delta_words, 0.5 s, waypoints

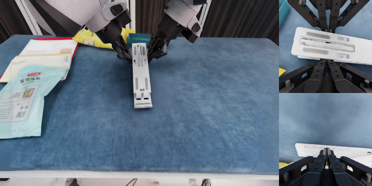R 35 306 467, -50 86 -9, 17 -1 -99, 1. L -29 307 462, 49 87 8, 15 0 -99, 1. Camera 340, 1 72 69, 100 -1 0

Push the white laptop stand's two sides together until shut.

R left 2 down 1 away 2 cw 1 close 1 L tipaway 0 close 1
